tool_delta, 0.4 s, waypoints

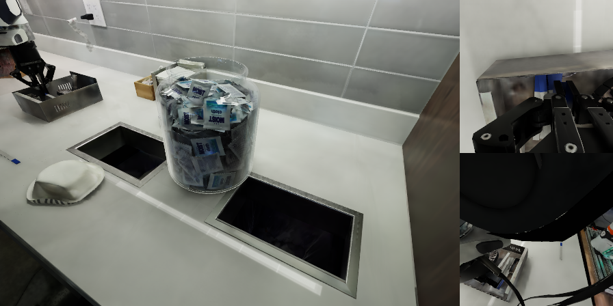R -665 342 782, 0 100 -1, 56 1 83, 9. Camera 395, 2 61 79, 100 -3 0

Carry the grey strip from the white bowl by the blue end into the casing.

R500500515500500500491
